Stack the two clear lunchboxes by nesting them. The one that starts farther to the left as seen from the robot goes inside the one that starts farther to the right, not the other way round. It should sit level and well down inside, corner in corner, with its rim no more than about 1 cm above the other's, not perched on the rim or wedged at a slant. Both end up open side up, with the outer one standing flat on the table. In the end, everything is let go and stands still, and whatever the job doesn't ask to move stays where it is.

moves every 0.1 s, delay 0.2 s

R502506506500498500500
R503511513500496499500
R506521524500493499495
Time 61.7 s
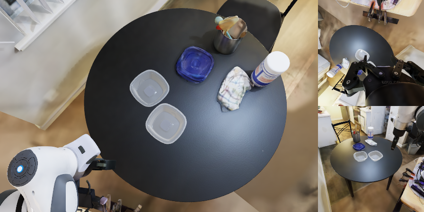C574 R452708261522597506403522507088e449615140

R509528533500491498495
R510526531499491498500
R510528534499490498500
R509528537499489498500
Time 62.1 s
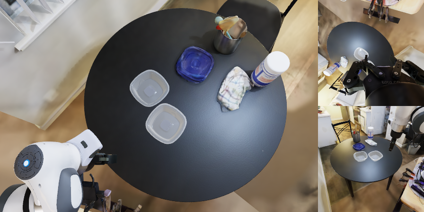C574 R452713266522597508403522503083e450614146

R509529542499488498500
R507522534499491498500
R507523535499491499492
R507524538500490498492
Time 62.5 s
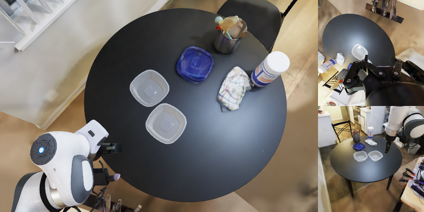C574 R455722274523597509403523494083e452612158

R508527542500488498495
R506522534500490498500
R506524535499490499496
R506525538500490499500
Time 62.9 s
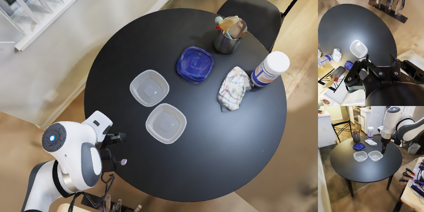C574 R458729283523597510404525486075e455612170

R507528542500488499500
R506522535500491499500
R507524536500490499500
R507525539500490499500
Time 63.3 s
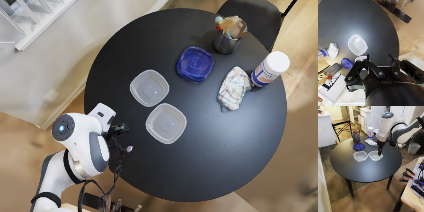C574 R459737291524596511406526478071e458613182

R509528542500488498500
R507523535500491499500
R508525537500490499492
R509527539500490499492
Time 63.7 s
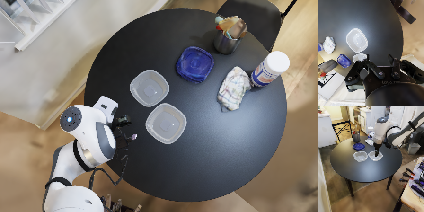C574 R461744299524596513408527470071e462617193

R510529543500488499495
R508523536500491499500
R508525537500490499500
R508526539501489498500
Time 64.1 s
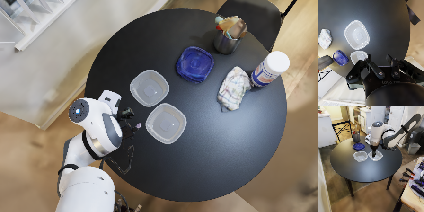C574 R463752308523596514412527462063e465622203

R509529543501488498500
R507524536501491499500
R507526537501490499492
R507527540501489498492
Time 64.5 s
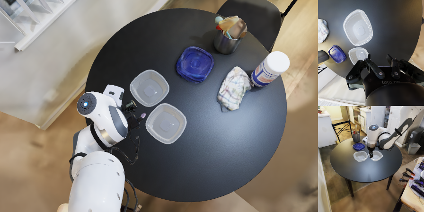C574 R466759316523596515415528455063e468628212

R508529544501488498494
R506523537501491498500
R506523535501491498500
R506521533501491498500
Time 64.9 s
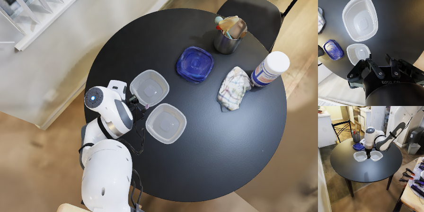C574 R468767325522596516419528448055e471635220

R506518532501491498500
R506516530501492498500
R505513526501493498500
R504511522501494498495
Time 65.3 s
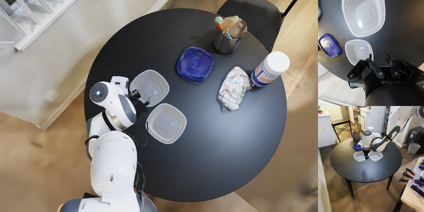C574 R469774331522596517423528442055e472642226

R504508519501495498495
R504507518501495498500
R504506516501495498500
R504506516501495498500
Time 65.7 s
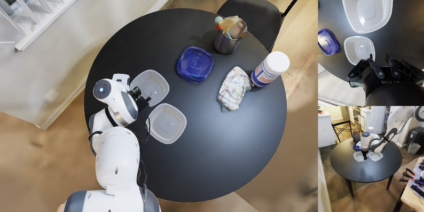C574 R470777336521596518425528439050e473647230

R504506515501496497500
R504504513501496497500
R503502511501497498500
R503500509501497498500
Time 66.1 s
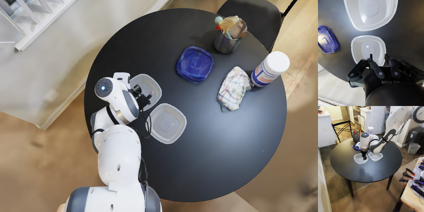C574 R470779338521596518427528438050e474650231

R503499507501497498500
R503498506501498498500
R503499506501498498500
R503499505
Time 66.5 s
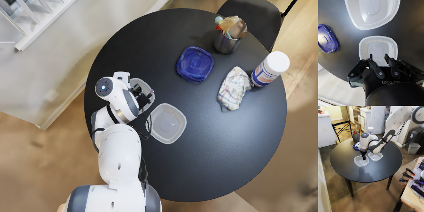C574 R471780340521596519428528437050e474651232

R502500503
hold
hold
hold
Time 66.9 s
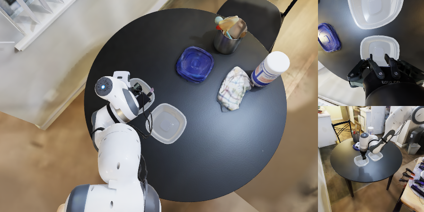C574 R471779341522596520429530436050e473651232

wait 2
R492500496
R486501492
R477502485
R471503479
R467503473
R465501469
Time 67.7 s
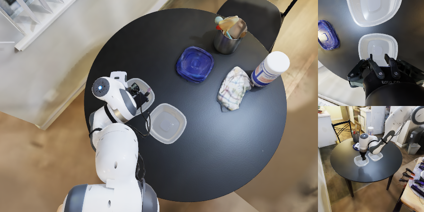C574 R467780340522595520430530435050e471651233

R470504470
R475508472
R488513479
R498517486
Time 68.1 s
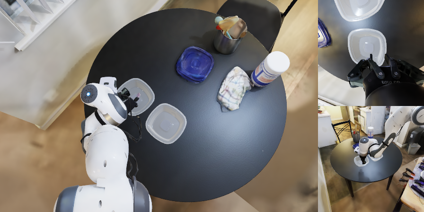C574 R456784335521596520431529434050e467651233

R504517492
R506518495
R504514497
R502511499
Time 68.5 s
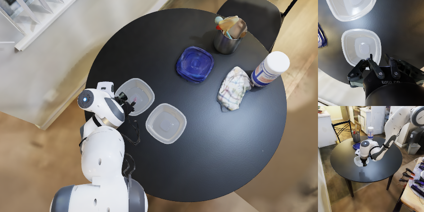C574 R454789332522595520431530434050e465652234

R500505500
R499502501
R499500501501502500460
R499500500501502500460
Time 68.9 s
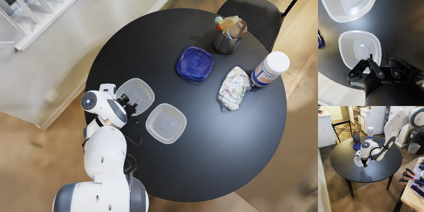C574 R456792332522596520431529434050e466654235

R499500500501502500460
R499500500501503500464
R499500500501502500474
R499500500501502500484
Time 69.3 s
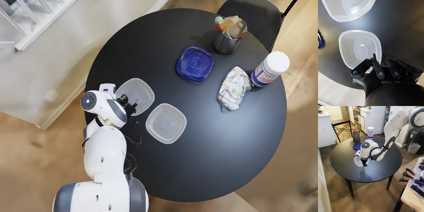C574 R455792332522595520431530434022e466654235

R500500499500501500486
R500500499500501501487
R500500499500500501487
hold
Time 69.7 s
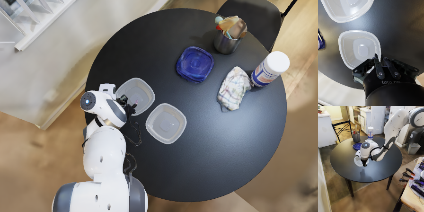C574 R455792332522595520430530436014e465654235

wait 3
R500492499
R500483498
R501467497
R501451496
R512441483498498500490
R525438468497496499490
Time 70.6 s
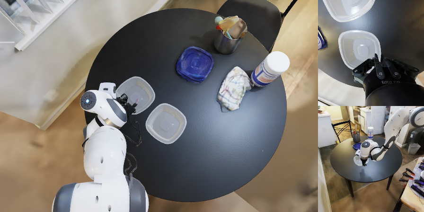C574 R455789334522595522429531437014e466652234

R535453456496495499490
R539469449495495499490
R538483447496495500490
R523491459497495500490
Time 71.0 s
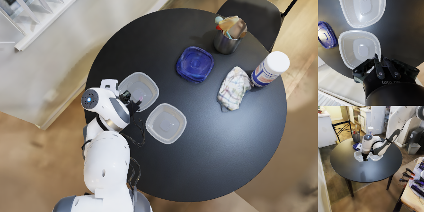C574 R462775331522595524431532435014e469642227

R522494462497495500490
R524493463498494500490
R531492461499493499490
R526491469499494499490
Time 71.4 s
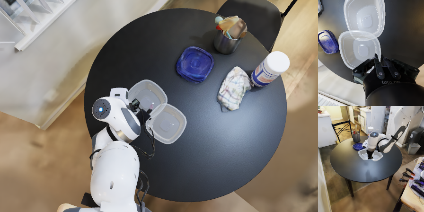C574 R471774321520595522432530433014e473636221

R529491468499494498490
R529491467499493498490
R532491464500493498490
R525491470500494499490
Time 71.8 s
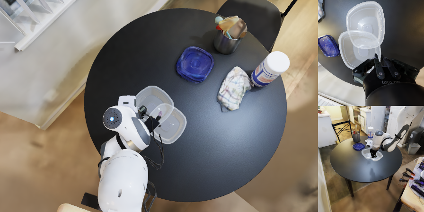C574 R480774313519596522434529431014e476633217

R525491471500494499490
R522490474499494498490
R520491475499494498490
R518491477500495498490
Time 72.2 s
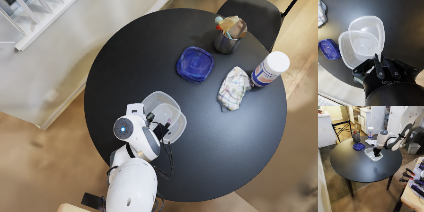C574 R488775306518596523437529428014e479631213

R515491481500495498490
R513491483500496498490
R511491486499496498490
R510491487500496498490
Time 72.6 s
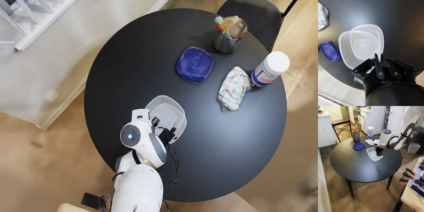C574 R493775301518596524438529427014e480629211

R509491488500496499490
R509492488500496499490
R510492488499496499490
R508492490499496498490
